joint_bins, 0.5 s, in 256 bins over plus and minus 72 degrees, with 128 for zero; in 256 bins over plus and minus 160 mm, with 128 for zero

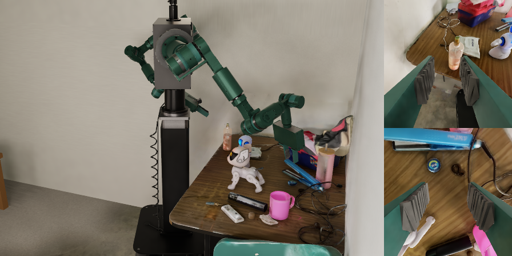R joints -58 67 58 -85 32 87 13, 518 -229 174, 22 12 -97, 49 -87 0, 46. L joints 144 96 -53 -99 108 47 -102, 146 304 214, 82 0 -57, 0 -100 0, 30. Torso joints 30. Base. Camera 58 -1921 936, 0 94 -34, 100 0 0

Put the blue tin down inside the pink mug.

124 143 129 159 114 95 119 197 128 128 128 128 128 128 128 95 128 128 128 128
